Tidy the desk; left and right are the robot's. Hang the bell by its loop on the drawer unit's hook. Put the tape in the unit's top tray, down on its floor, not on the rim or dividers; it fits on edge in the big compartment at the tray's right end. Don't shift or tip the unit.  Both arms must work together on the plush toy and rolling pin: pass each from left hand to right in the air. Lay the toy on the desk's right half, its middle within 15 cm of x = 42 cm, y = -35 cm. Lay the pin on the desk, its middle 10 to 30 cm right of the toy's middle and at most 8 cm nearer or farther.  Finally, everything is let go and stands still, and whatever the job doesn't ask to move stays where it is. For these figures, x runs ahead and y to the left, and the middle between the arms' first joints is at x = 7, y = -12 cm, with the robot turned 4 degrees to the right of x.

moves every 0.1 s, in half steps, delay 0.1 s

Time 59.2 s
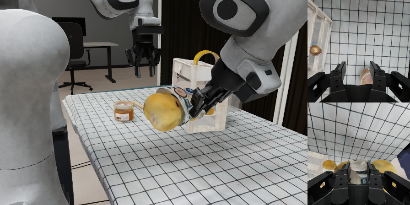C517 R528553397464579549421502439029e458429355 L493545482506599486410499456045e389428458

R525642466501498509490 L483570668509494503500
R519618488498498506490 L484570666508494503500
R514594503 L486568665507496505500
R508568507 L491560652505496504500
R509552505 L499554642505496504500
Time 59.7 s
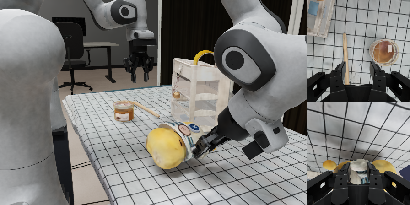C517 R530575391460577550422500438029e475437374 L487556512505599490413500451045e401426468

R508532501 L505544618506498502500
R508522501 L507538600506500502500
R506516500 L509528575506500502500
R506514502 L508522560506500502500
R506514502 L509512541506502500500
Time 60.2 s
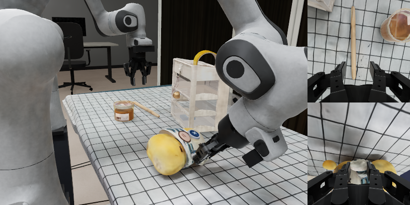C517 R531578391460577550422500437029e479440377 L485564530504599490414499449045e411427479

R504514501 L509506529506502500500
R504514499502502501531 L507504522506502500500
R503512499499500502531 L508502520506502500500
R501508498499500502531 L508502520506502500500
R500504500499500502521 L506502519506502500500
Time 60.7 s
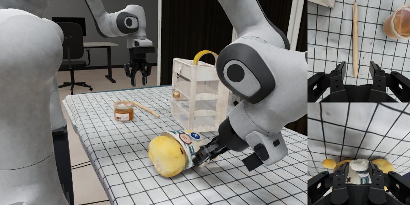C517 R531580391460576551421500438044e480440377 L485564533505599490414499449045e412427482

R499500502500500500509 L505502517
L504504512
L502504505
hold
hold
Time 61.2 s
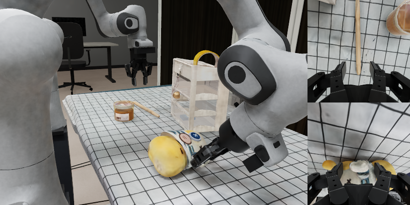C517 R531581391460576551421500438059e481441377 L486565535504600493413500450045e413428483

hold
hold
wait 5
R508482490
R516466480
R526430462
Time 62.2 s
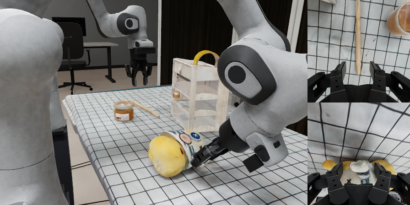C517 R532580391460576551421500438059e480440376 L486565535504600493414500449045e413428483

R533396448
R517358459487506495485
R495334479475514491485
R466320513469522487488
R440318543469524480500
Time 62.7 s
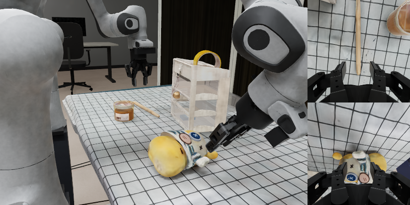C517 R538562383463581545420496440044e470434366 L486565535504600493414500449045e413428483

R422326559474526478500
R416336557475524474500
R425358544477524475500
R439380527475522474500
R454410511478520479500
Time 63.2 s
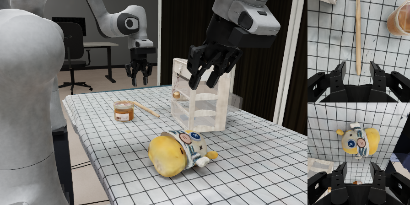C517 R527530394478591534412496452044e437428336 L486565535504600493414500449045e413428483

R461432501478518484500
R473456493481514489500
R481472487484512492500
R487488483487508495500
R492498480489506496500
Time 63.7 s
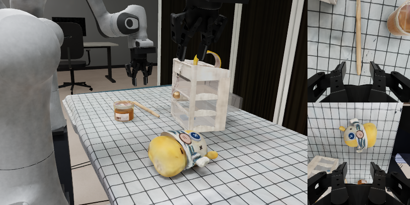C517 R522516399488595528409500459044e423431330 L486565535505600493414500449045e413428483

R495502479491504497500
R497502480491504497500
R497502480491504497500
R497502480491504497500
R495502485494504498500
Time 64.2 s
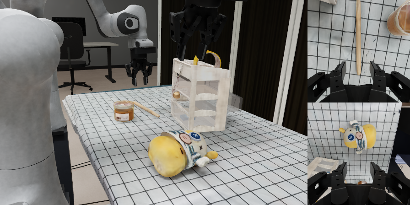C517 R522516398489596526408500460044e423432329 L486565535504600493414500449045e413428483

R493500491
R494500494
R497500497
hold
hold
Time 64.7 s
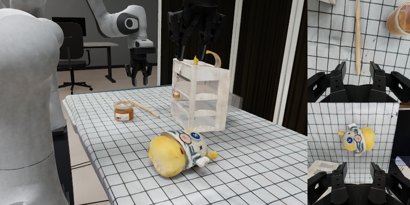C517 R521516396490597524408500461044e421432329 L486565535504600493414500449045e413428483

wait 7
L499520502
L499538502
L501568504
L502590505
L504584506
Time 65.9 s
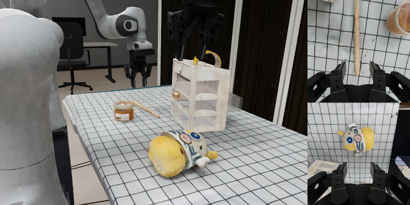C517 R521516396490597524408500461044e421432328 L485568534505600494414501449045e414428484

L508584507
L509574510
L511560510
L511554510
L512548513
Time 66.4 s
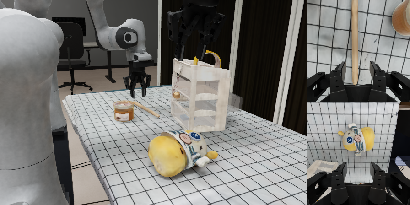C517 R521516396490597524408500461044e421432328 L484579533504600493414500448045e421431491

L512546513
L512542513
L514540515
L514538515
L514538515
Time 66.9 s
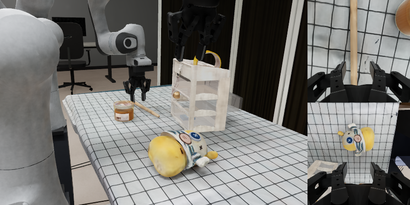C517 R521517396490597524408500461044e421432329 L484584533504600493415500448045e425433494

L514538515
R501498503 L516534516
R501498503 L516528516
L515524518
L515520518
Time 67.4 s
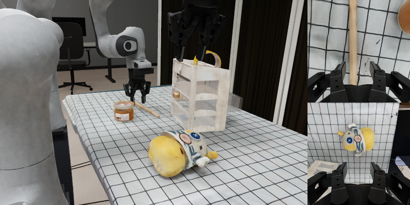C517 R521517396490597524408500461044e421432329 L484587533504600493415500448045e427434496

L513518517
L513520517
L512518515
L507516511
L504510506
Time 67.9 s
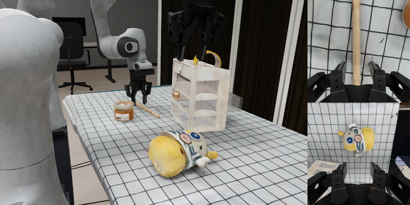C517 R521516396490597524408500461044e421432329 L485589535504600493414500449045e428435498

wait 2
L499492497
L498492499
L496492499
L496492499
L496492499
L496492499
L496494499
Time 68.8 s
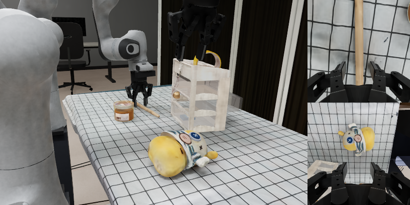C517 R521516396490597524408500461044e421432329 L486590535504600493414500449045e430436500

L494496498
L495498496
L493500495
L493500495
L495500496499500502460
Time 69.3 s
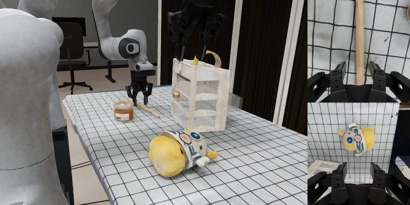C517 R521516396490597524408500461044e421432329 L486590536505600493414501449045e429436499

L497500497499500502460
L499498497500500500460
L501498498500500500470
L501500498500500500485
L501500498499500502485
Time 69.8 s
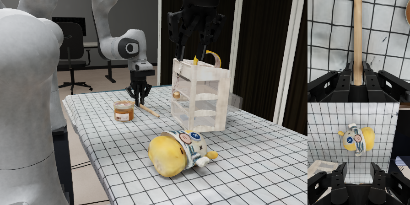C517 R521516396490597524408500461044e421432329 L486589535504600493414500449015e429436499

L501500498499500502485
hold
hold
hold
hold
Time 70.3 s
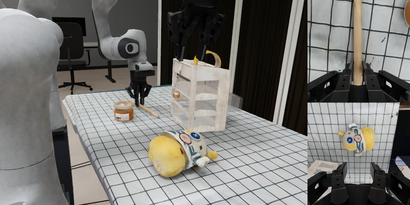C517 R521516396490597524408500461044e421432329 L485589535504600493413500450015e429436499

hold
hold
hold
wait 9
L500482500
L500462500
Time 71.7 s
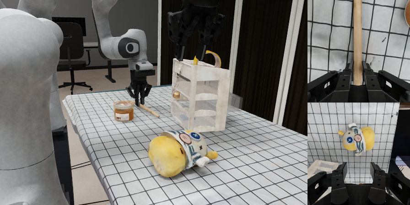C517 R521516396490597524408500461044e421432329 L486589535504600493414499449015e428435498

L504422482
L506386464
L513384415499506496490
L515396372496510494490
L516424334494512494490
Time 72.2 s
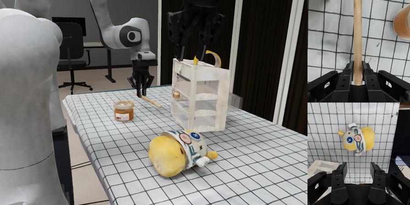C517 R521516396490596524408500461044e421432329 L489576530503600491413498451015e421431489

L515448314492510493490
L515456314494508494490
L516456323494506494490
L517448330496504494490
L520442335496502494490
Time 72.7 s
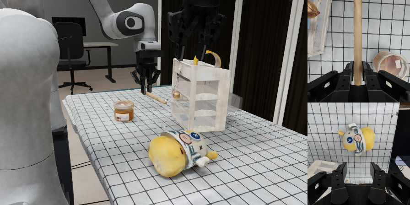C517 R521516396490596524408500461044e421432329 L495564497503599488409498458015e409427473

L520438340496500494490
L520436340496500494490
L524434341496500494490
L529432339494500494490
L533434340493500495490
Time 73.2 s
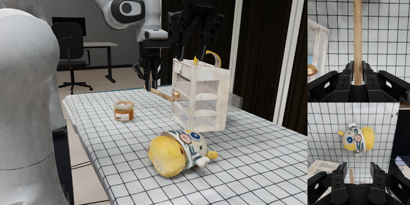C517 R521516396490596524408500461044e421432329 L500553467504599487408499461015e399426463

L533436340493500495490
L533444353492500497490
L529450364492500497490
L525460388492500499490
L521470405494500500490
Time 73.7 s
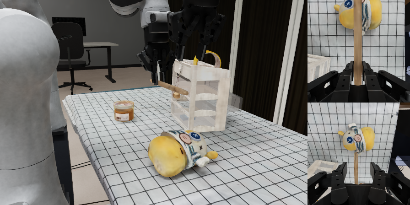C517 R521516396490596524408500461044e421432329 L505540439507599487408501462015e394427460

L516484429493498502490
L514494448493498502490
L510504465495500502490
L508510477495500502490
L508512484495500502490
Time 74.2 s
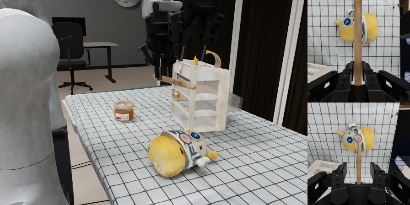C517 R521516396490596524408500461044e421432329 L507535429508599486408502461015e394427459

L507514486
L507512486
L507512486
L507510487
L508508490
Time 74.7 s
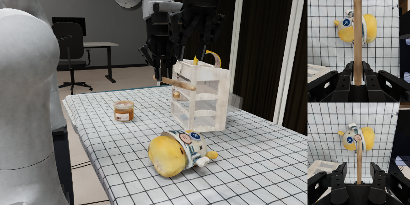C517 R521516396490596524408500461044e421432329 L507536428507599486408501461015e395427459

L508504496
L506502500
L504498501
hold
hold
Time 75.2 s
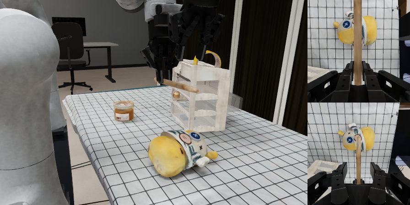C517 R521516396490596524408500461044e421432329 L508537427506599484408499461015e398427459

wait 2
L497498503
L497498503
L497498503
L497498503
L497498503
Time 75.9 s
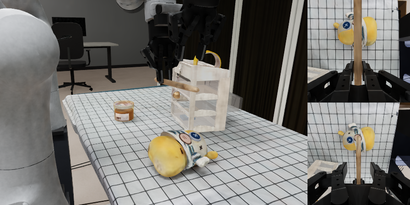C517 R521516396490596524408500461044e421432329 L508537427506598484408499461015e397427459

R499520502498500499500 L497498503
R499542504 L497498503
R497562508 L497500503
R494574511496500499500 L497500503
R492564510 L497502503
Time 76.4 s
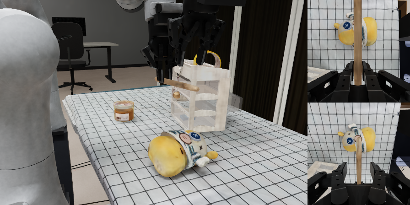C517 R521521397490597523408500462044e422432330 L508537427507598484408500461015e397427459

R492554510 L497504503
R494542511 L497504503
R495536509 L497502503
R495532509
R495528509
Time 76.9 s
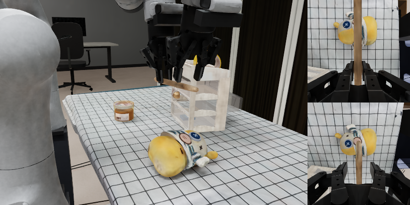C517 R520530398490597522407499462044e425430332 L508537427507599484408500461015e397427459

R495526509
R495526509
R495526509
R495524507
R496518505
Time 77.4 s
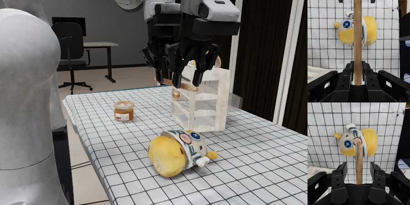C517 R520533399490597522407499462044e427430333 L508537428507599484408500461015e397427459

R497512503
R497508503
R497506503
R495506502
R495504502
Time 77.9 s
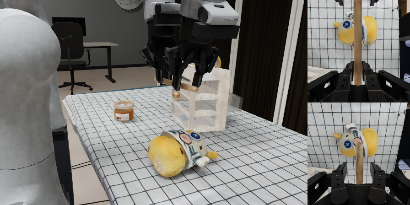C517 R520535399490597522408499462044e427429334 L508537428507599484408500461015e397427459

R497502501
hold
hold
R500498500500500500460
R498498499500500500460
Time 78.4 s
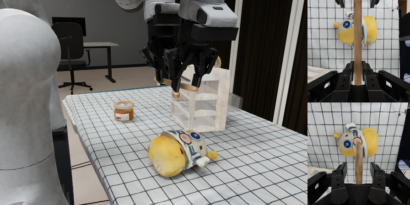C517 R519535399490597522408499461043e427429334 L508537428507599484408500461015e397427459

R498498499500500500460
R498498499500500500474
R498498499500500500486
R498498499500500500486
R498498499500500500486
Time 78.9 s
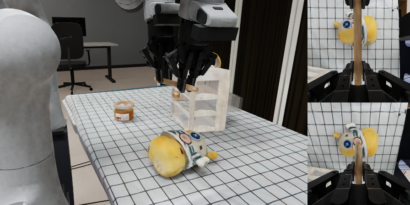C517 R519535399490597522408499461014e427429334 L508537428507599484408500461015e397427459

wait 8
L501500498500500500530
L501500498500500500530
L501500498500500500530
L501500498500500500522
L501500498500500500509
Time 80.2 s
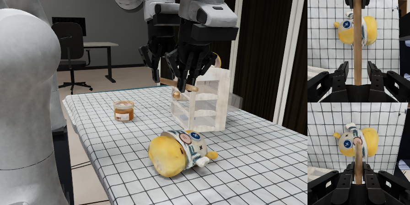C517 R519535399490597522408500461014e427430334 L508537428507599484408500461040e396427459

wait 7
L492482512
L485464524
L469424551
L457388574
R510512489495484507490 L450372588
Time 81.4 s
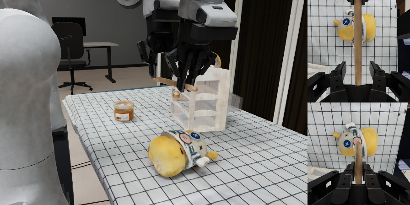C517 R519535399490597522408499461014e428429334 L506532432505599484408499461045e392428459

R518524479491470514490 L448368592
R542550460486438527490 L453388579
R571574444481414536490 L461410569
R599598431483396536490 L473442552
R598590445482420528490 L485470535
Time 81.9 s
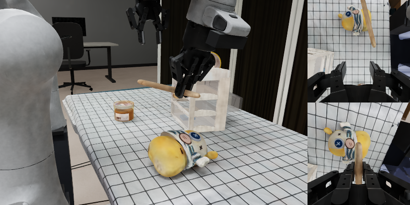C517 R518539393473595517425490434014e436428338 L498511447508598482408500461045e374432456

R603604441484410526490 L491482531505502504500
R600606440496402524490 L496492524505502504500
R580582454500422519490 L498496523507502505500
R586588443509418518490 L499496521508500503500
R588594436518408509490 L499498521508500503500
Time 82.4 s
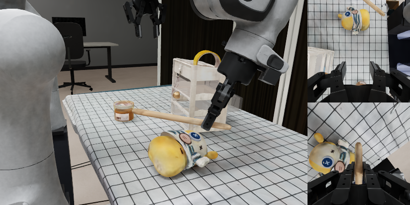C517 R532554383458591494475482405014e461429361 L496507449508598481408500461045e372433456

R597606424529396502490 L499498521508500503500
R591610428528408493490 L499498521508500503500
R578608436523422489490 L500496519506500502500
R555608458513450492490 L502496513
R536612477506472496490 L504498508
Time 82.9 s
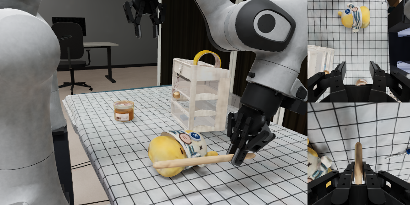C517 R545570371466593488530499405014e473435371 L496507450507598483408500462045e372433456

R520606490503486499490 L503500503
R514600496500492500490
R512584496
R514572496 L501504498
R515552495 L503504499
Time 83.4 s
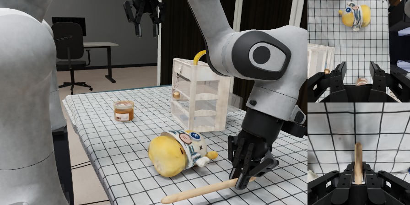C517 R546583369468594486538500407014e480440375 L496507451507598484408500462045e372433456

R517540495 L503504499
R517530493 L503504499
R518528496
R518528496
R518528496
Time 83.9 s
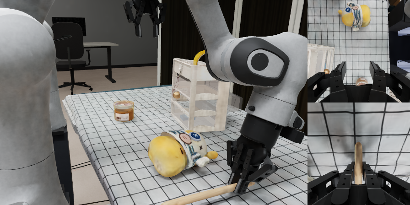C517 R546585369468594486538499408014e482442376 L496507451507598484408500462045e372433456

R517526495500498500531
R512522496499500502531
R509514499497500501531
R506506500498500499520
R501498503500500500508
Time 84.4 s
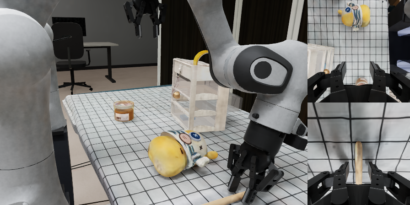C517 R548589368468594486539500408041e485444377 L496507451506598484408500462045e372432456

R499494502
R497492501
R496492501
R494494500
R494494500
R494494500
R494494500
R494494500
R494494500
R494494500
R494494500
